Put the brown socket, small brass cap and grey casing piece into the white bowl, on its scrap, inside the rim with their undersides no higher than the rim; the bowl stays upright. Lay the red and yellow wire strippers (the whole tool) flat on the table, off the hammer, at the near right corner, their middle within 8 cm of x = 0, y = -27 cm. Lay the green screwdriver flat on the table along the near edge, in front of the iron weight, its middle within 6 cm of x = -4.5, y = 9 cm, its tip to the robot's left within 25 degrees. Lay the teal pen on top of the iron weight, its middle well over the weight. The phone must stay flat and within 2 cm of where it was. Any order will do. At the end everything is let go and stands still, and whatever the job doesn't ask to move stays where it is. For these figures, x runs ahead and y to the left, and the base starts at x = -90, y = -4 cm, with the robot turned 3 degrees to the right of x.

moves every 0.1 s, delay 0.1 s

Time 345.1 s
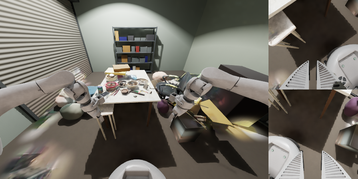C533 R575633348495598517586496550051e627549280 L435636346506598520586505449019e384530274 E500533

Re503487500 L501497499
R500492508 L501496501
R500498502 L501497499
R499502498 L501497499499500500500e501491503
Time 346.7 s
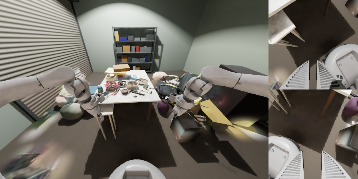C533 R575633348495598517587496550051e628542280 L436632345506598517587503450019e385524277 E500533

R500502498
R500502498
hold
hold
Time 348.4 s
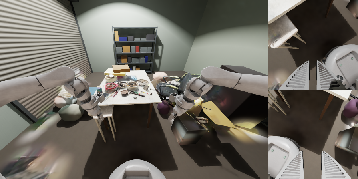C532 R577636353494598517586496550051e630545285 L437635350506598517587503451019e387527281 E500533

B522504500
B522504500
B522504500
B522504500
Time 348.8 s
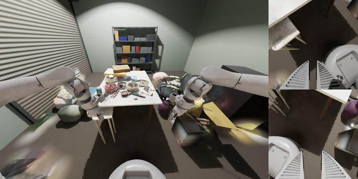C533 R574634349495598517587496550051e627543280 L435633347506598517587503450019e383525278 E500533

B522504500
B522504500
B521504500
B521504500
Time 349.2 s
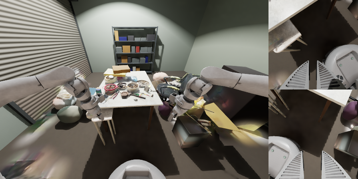C532 R568632346495598517587496549051e621541277 L429632346506598517586503449019e377523278 E500533

B521504500
B521504500
B522504500
B522504500
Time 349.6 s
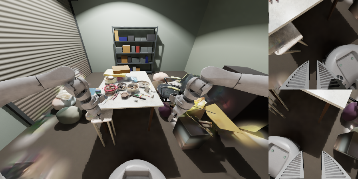C533 R574636354495598517587496549051e626545286 L434635353506598517587503450019e383527284 E500533

B522504500
B522504500
B522503500
B522503500
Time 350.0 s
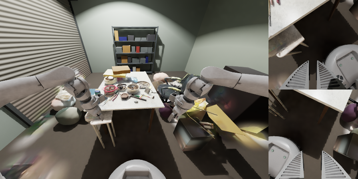C533 R576634351495598517587496550051e629543282 L436633348506598517587503450019e385525280 E500533

B522503500
B522504500
B521504500
B521504500
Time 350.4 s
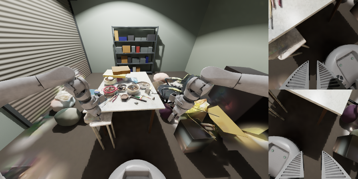C532 R576633350494598517586496550051e629542282 L436632347506598517587503451019e386524278 E500533

B521504500
B522504500
B522504500
B522504500
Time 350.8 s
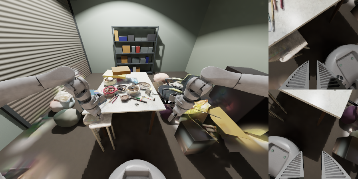C533 R578634348495598517587496549051e630543279 L438633347506598517586503450019e386524279 E500533

B522504500
B522504500
B522504500
B522504500
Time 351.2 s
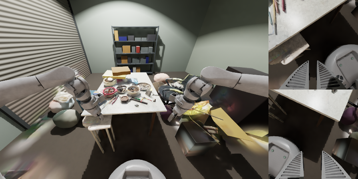C533 R576634352495598517587496549051e629542283 L436633350506598517587503450019e385524281 E500533

B521504500
B521504500
B521504500
B521504500
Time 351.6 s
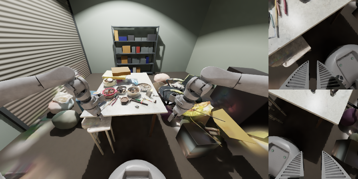C533 R572635351495598517587496549051e625544283 L432634350506598517586503450019e381526282 E500533

B522504500
B522504500
B522504500
B522504500
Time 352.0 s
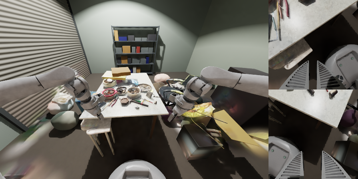C533 R574635349495598517587496550051e627544280 L434634347506598517587504450019e383526279 E500533

B522504500
B522504500
B522503499
B521503500
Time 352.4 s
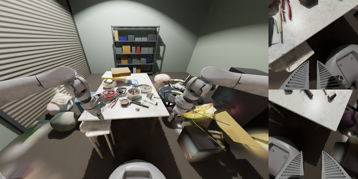C533 R578635346495598517587496549051e631544277 L438634344506598517587503450019e387526275 E500533

B521503500
B521504500
B522504500
B522504500
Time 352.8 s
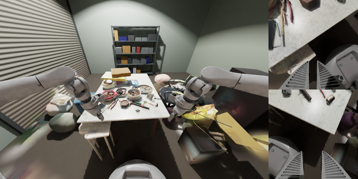C533 R574634350495598517587496550051e627543281 L435633348506598517587504450019e384525279 E500533

B522504500
B522504500
B522504500
B522504500
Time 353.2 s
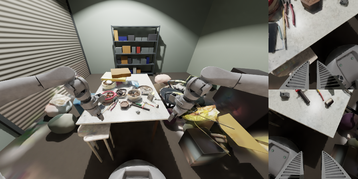C533 R576635348495598517587496549051e628543279 L436634347506598517586504449019e384525279 E500533

B522504500
B521504500
B521504500
B521504500
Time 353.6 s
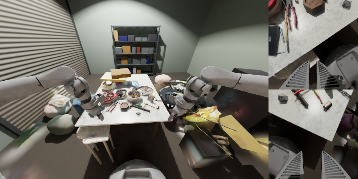C533 R575633349495598517587496549051e628542280 L435633348506598517587504450019e384524279 E500533

B521504500
B522504500
B522504500
B522504500
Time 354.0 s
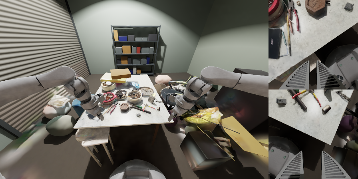C533 R576636347495598517587496549051e628545279 L436636346506598517586504450019e384527278 E500533

B522504500
B522504500
B522504500
B522504500
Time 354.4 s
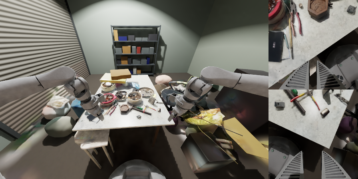C533 R575634350495598517587496549051e627543281 L435633348506598517586504450019e384525280 E500533

B522504500
B521504500
B521503500
B521503500
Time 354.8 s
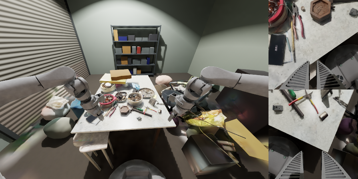C533 R574633350495598517587496550051e628542282 L435632348506598517587504450019e384524279 E500533

B521503500
B522504500
B522504500
B522504500
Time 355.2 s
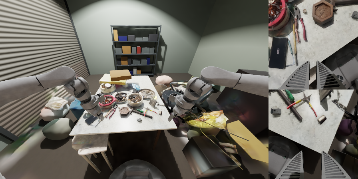C532 R575628347495598517587496549051e627537278 L435627346506598517586504449019e383519278 E500533

B522504500
B522504500
B522504500
B522504500
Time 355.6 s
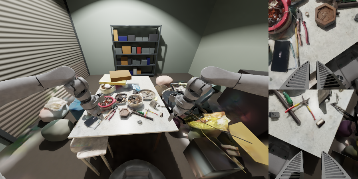C533 R575636349495598517587496549051e627545280 L435635348506598517586504450019e384527280 E500533

B522504500
B521504500
B521504500
B521504500
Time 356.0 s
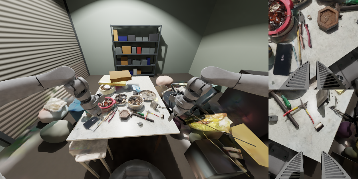C533 R570637349495598517587496550051e623546281 L430636347506598517587504450019e379528279 E500533

B521504499
B522504500
B522504500
B522504500
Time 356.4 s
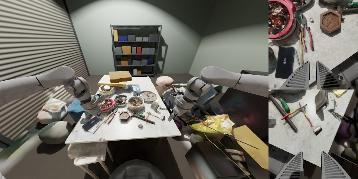C533 R576637350495598517587496549051e629546281 L437636350506598517586504449019e385528282 E500533

B522504500
B522504500
B522504500
B522504500
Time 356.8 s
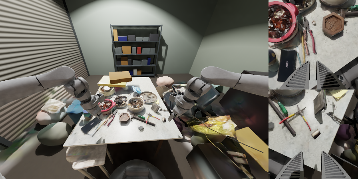C533 R574635348495598517587496549051e626544279 L434634347506598517586504450019e382526278 E500533

B522504500
B521504500
B521503500
B521503500
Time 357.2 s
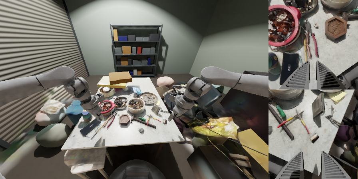C533 R573633351495598517587496549051e625542283 L433632350506598517586504450019e382524281 E500533

B522503500
B522504500
B522504499
B522504500
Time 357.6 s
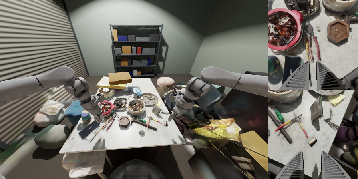C532 R575636347495598517587496550051e628545278 L435635345506598517587504450019e384527276 E500533

B522504500
B522504500
B517503500
B512503500
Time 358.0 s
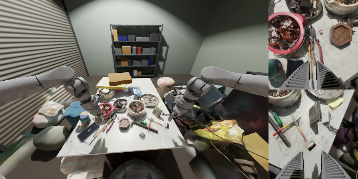C533 R575633351495598517587496549051e628542282 L435632349506598517587504450019e384523281 E500533

B507502500
hold
hold
hold
